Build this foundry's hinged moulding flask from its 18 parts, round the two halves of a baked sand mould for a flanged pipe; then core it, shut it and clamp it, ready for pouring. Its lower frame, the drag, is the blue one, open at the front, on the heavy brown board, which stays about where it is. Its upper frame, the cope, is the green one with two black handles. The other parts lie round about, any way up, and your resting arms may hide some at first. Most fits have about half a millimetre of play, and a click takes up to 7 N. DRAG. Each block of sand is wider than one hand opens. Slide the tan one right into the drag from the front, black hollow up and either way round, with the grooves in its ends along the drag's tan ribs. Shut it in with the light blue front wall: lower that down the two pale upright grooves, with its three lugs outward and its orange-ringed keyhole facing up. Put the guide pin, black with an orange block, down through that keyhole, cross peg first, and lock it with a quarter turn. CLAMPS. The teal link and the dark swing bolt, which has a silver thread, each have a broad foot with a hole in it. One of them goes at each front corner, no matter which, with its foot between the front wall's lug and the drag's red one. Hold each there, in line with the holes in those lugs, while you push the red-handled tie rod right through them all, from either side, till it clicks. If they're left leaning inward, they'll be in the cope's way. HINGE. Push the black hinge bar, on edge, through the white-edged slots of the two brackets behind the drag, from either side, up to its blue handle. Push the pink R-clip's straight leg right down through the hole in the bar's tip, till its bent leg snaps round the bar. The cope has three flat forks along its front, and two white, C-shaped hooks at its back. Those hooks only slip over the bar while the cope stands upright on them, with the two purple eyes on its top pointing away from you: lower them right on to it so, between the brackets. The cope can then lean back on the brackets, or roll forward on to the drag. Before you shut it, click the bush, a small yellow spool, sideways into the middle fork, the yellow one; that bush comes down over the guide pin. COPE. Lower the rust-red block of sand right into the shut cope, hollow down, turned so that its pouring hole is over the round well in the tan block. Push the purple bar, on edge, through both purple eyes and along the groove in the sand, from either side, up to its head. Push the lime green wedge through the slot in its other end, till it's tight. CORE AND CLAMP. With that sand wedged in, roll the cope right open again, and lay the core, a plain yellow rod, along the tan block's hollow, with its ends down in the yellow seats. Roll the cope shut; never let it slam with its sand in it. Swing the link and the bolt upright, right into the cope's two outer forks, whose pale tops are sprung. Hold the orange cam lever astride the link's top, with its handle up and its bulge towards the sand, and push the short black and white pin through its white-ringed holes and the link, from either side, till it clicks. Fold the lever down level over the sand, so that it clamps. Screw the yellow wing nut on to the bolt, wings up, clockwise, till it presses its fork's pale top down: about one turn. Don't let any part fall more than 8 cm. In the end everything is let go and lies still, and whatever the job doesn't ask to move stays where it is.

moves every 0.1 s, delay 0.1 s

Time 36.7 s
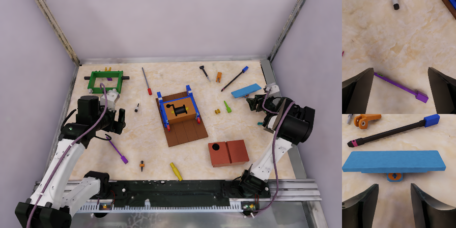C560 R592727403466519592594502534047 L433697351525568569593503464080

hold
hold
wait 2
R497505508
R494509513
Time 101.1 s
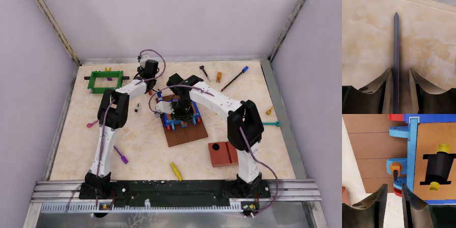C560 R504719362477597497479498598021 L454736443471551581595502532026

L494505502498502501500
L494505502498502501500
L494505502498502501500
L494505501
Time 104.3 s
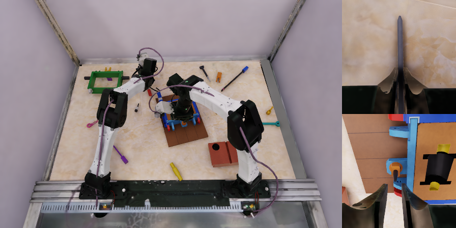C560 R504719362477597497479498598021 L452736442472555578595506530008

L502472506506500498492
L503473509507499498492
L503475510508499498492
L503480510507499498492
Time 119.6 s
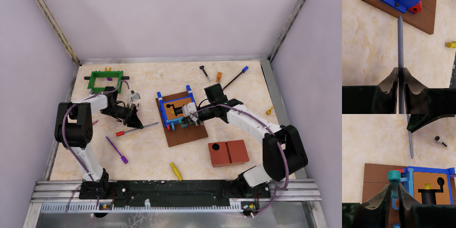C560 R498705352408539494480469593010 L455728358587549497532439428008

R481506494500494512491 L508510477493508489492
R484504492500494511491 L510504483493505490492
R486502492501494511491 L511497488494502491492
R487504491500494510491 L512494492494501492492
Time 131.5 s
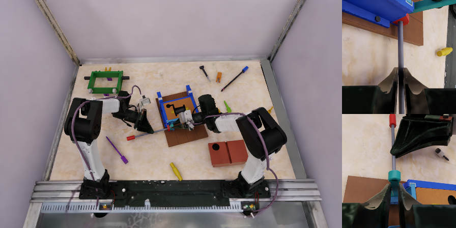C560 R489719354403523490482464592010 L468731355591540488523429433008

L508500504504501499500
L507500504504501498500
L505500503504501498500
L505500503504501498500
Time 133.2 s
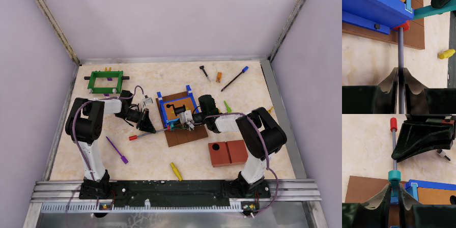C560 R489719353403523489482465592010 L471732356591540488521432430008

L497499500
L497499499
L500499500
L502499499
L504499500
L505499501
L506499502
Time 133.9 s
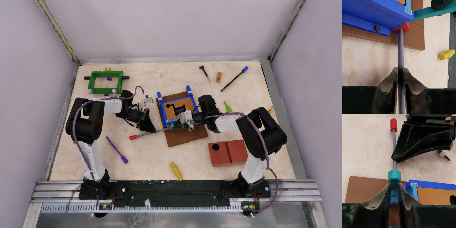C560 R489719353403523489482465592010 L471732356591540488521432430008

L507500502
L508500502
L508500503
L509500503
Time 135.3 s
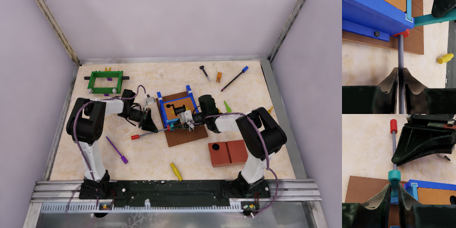C560 R489719353403523489482465592010 L473731356591540488522430432008

L507501503
L507501503
L507501503
L506501503
L504500503
L500500502501500500500
L499500501
L495500500
L493499499499499499500
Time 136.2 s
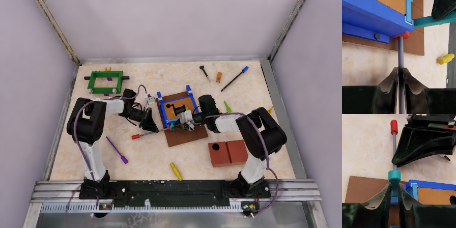C560 R489719353403523489482465592010 L473731356591541488522431431008

L493499499
L494499498
L494499498
L495499498
L495499498
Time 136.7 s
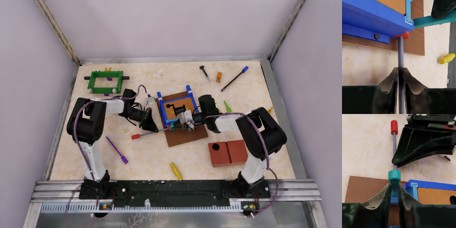C560 R489719353403523489482465592010 L473731357591541488522431431008

L495499497
L495499497
L495499497497499500500
L495499497497499500500
L496499497497498500500
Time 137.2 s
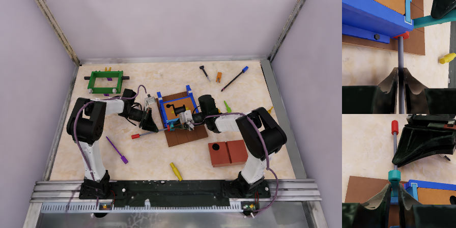C560 R489719353403523489482465592010 L473731357591540488521432430008

L496500498497499500500
L497500498497499500500
L498500497
L499500497
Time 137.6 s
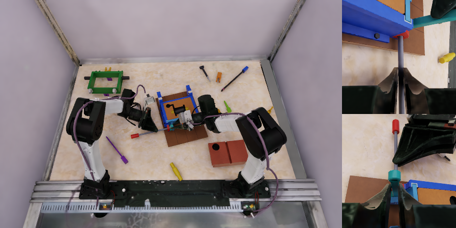C560 R489719354403523490482465592010 L473731357591540489521432430008

R502500500 L499500497
R502500500 L499501497
L499501497
L499500497
L499500497
L499501497
L499500497
L498501498498499499500
L497501500499499497500
L497501500499499497500
L497501500499499497500
L498501499
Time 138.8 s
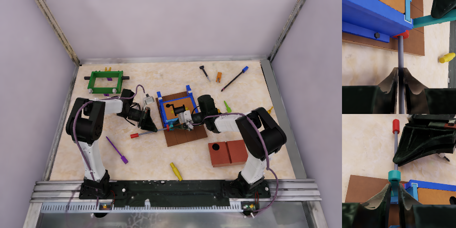C560 R489719354403523490482464591010 L472731357591539489521432430008

L499501499
L499501499
L499502498
L499502498
L499501499
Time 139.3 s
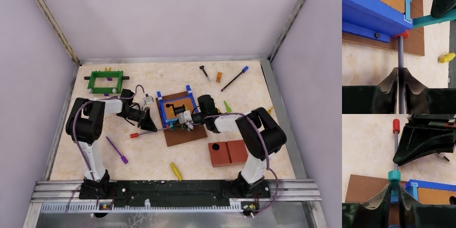C560 R489719354403523490482464591010 L472731357592539489521432430008

L499501499
L499501499
L499502498
L499502498
L499502498
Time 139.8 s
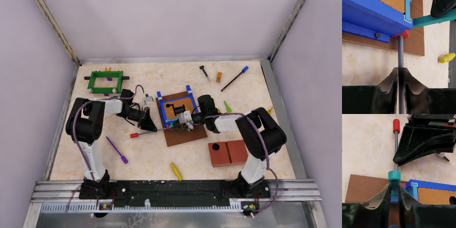C560 R489719354403523490482464591010 L472731357592538490521432430008

L499501498
L500501498
L500501499
L499502498
L502502498
L504502498
L505502498
L506501499
L507501499
L509501500
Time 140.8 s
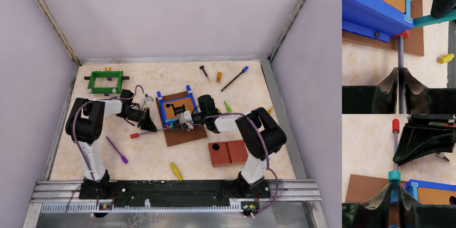C560 R489719354403523490482464591010 L472731357592538490521431431008

L510501500
L511501500
L511501500
L510501500
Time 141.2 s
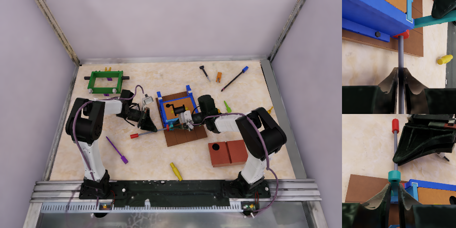C560 R489719354403523490482464591010 L472731357592538490522429433008

L510501500502503499500
L510501500502503499500
L510501500502503499500
L509501501502502499500
L508501501502502499500
L507501502502502499500
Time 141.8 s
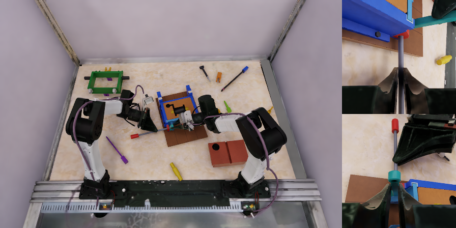C560 R489719353403523490482464592010 L472731357592538490522428434008

L506501503503502499500
L505500503503502499500
L505500503503502499500
L502500503
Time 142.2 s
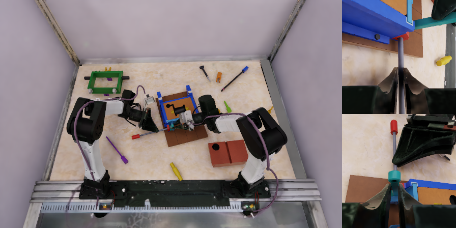C560 R490719353403523490482465592010 L474731357592537489520429433008

L498500501
L496499500
L496499500
L496499500
L497499500
L498499499
L498500500
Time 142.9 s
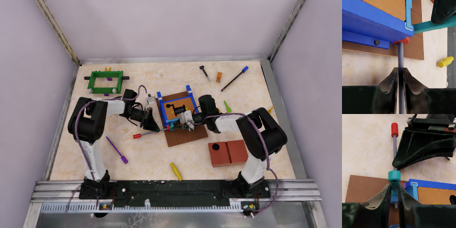C560 R490719353403523490482465592010 L475731357592537488519430431008

hold
hold
hold
R499500501501500500523 L498500500500499501518
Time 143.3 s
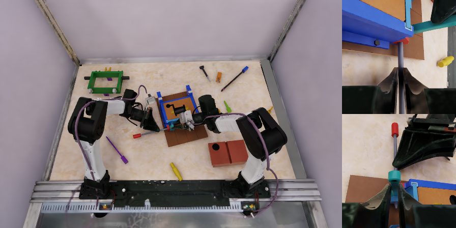C560 R490719353403523490482465592010 L475731357592537488519430431008

R499500501501500500523 L498500500500499501518
R499500502501500500521 L499500500500499501515
R499500502
R499499502 L499502501
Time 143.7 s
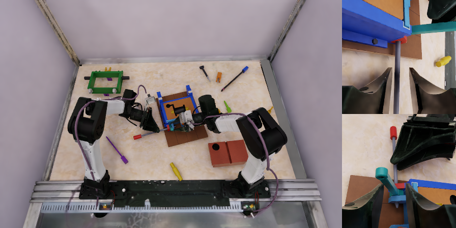C560 R490719353403523490482465592032 L475731357593536488518429432025

R499500502 L499502501
R500500502 L499502501
R504496502 L495498502
R508492503 L490494503
R516484504 L482485504
R523475506 L476478505
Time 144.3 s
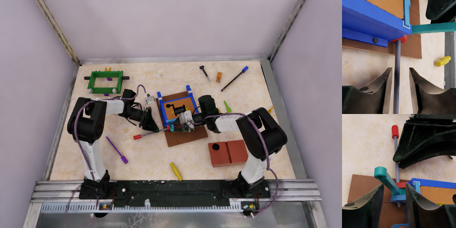C560 R490720353404524489481467592032 L473730357593536488519429433025

R520474505503499502500 L481481503
R513479501503498502500 L489488498
R505490496501497502500 L496496493
R503496495 L499499494
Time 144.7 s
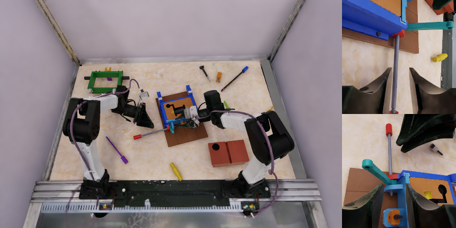C560 R495715356403524491483465592032 L468725360593537491521430432025

R502494497 L500500496
R501494497502498502500 L500500498
R501494499
R501494500
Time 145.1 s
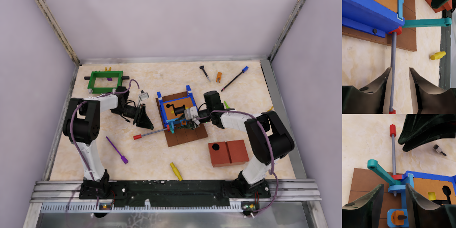C560 R495715354404524489481466592032 L468725358592537489520430432025

R501495501
R501496501
R501498501
hold
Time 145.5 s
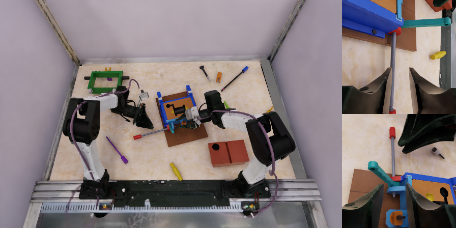C560 R496713354403523489481464591032 L468725359592537489520430431025

hold
hold
hold
R508490516497508499500
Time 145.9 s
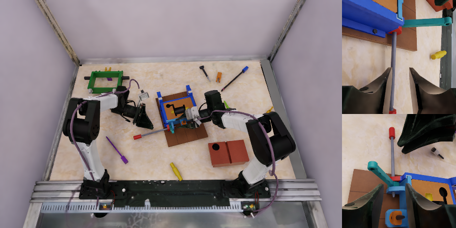C560 R496713354403523489481464591032 L468725359592537489520430431025

R515480530495515498500
R521476542493520498500
R522478548492523498500
R516490537491519497500
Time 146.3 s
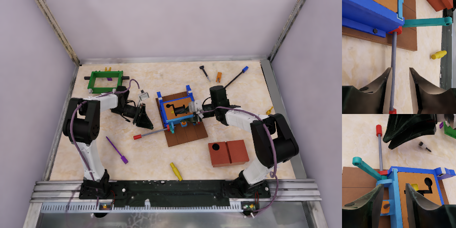C560 R500707362402522499491465593032 L468725359592537489520430431025

R516500537490520497500
R517502541491521497500
R515502538493519498500
R517505543493520498500
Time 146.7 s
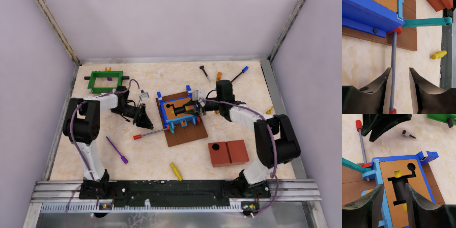C560 R505704371404524513506473596032 L468725359592537489520430431025

R518510545492522498500
R515512540493519498500
R518512544493521498500
R519511547493522498500
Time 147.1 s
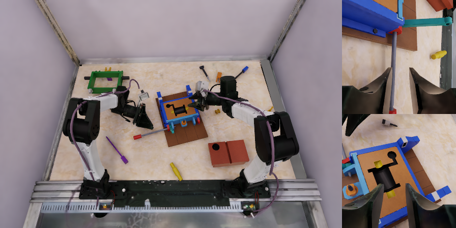C560 R509705381407527526521479595032 L468725359592537489520430431025

R516509542495520498500
R519510545494521498500
R521511547494523498500
R518510542495520499500
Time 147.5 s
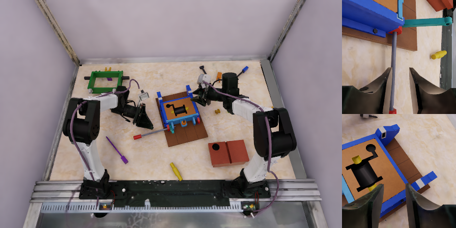C560 R514707390413530539535484592032 L468725359592537489520430431025

R521511545494522498500
R522512546494523498500
R519509542495520499500
R522512544494522499500
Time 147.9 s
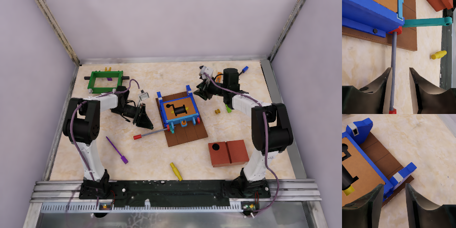C560 R519708403422534552551487585032 L468725359592537489520430431025

R524515544492524499500
R520514539493521499500
R523515541492522498500
R525518542491524498500
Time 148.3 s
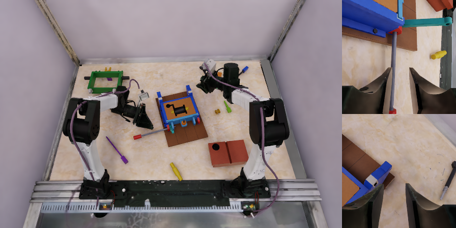C560 R523709412430536561563490577032 L468725359592537489520430431025

R522517537492521499500
R524521539492523499500
R526525539491524499500
R523522536492521499500
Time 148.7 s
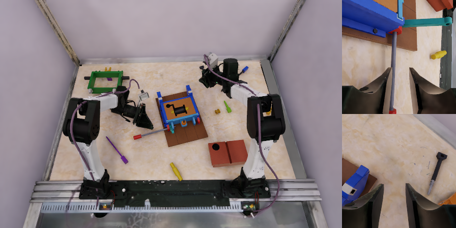C560 R528711422441541569574493567032 L468725359592537489520430431025

R525526538492522499500
R526528535492522498500
R524528536493522498500
R522530531493520499500
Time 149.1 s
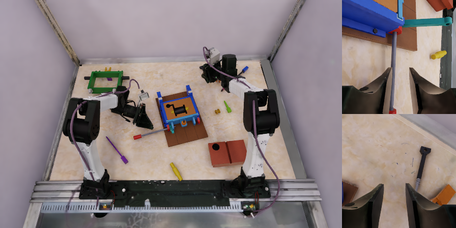C560 R533715432452545575583496555032 L468725359592537489520430431025

R520530524494518499500
R517527520495515499500
R515523518497514499500
R513519517498512499500
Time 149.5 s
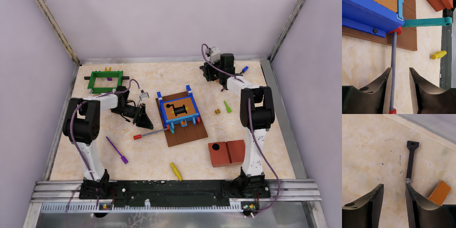C560 R536721438462550578589498545032 L468725359592537489520430431025

R512517515499511499500
R511516514499510499500
R511516514499510500500
R511516514499509500500
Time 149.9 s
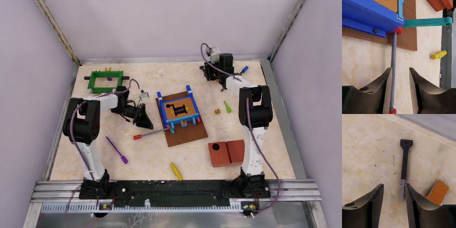C560 R538724441466551579591498541032 L468725359592537489520430431025

R510516513499509500500
R509514511499508499500
R508512508499507499500
R507510507499506499500
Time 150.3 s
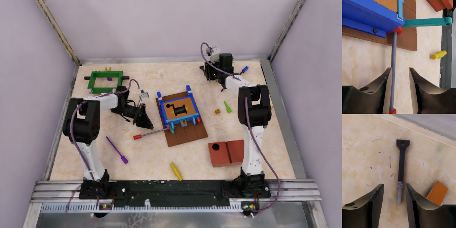C560 R539725443468552579592499539032 L468725359592537489520430431025

R506510507500506499500
R506509507500506500500
R505509506500505500500
R503505505501504500500
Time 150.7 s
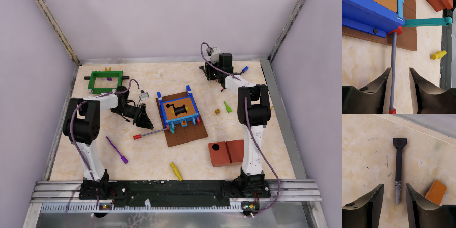C560 R540727443470554579593499536032 L468725359592537489520430431025

R502499505
R500493505503501500500
R499492504503500500500
R498494503
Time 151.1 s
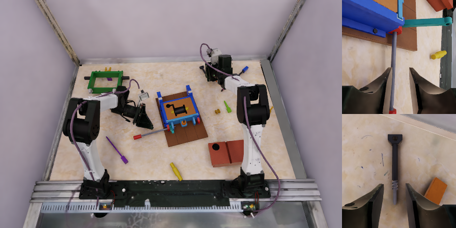C560 R541729444473554580594498533032 L468725359592537489520430431025

R498496501
R498498500
R498499499
R498499499
